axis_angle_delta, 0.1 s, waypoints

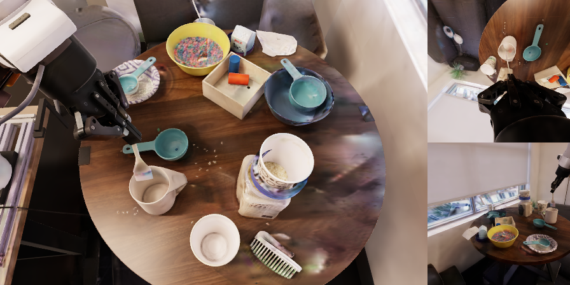R 559 -120 245, 41 -23 -88, 6 97 -23, 4. Camera 669 -330 619, 4 45 -89, 100 -6 1

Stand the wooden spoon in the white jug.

position: 0.4 0.0 0.1; rotation: -0.16 0.09 0.98 3.1; gripper: 0.0
